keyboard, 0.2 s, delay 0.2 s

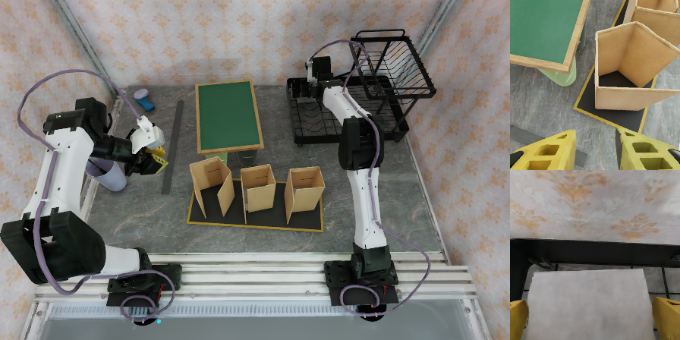R 205 776 804, -7 67 74, 99 -1 10, 91. L -243 625 389, 67 71 22, 33 -2 -94, 30. Camera 854, 0 87 49, 100 0 0

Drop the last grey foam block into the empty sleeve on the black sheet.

R> x10
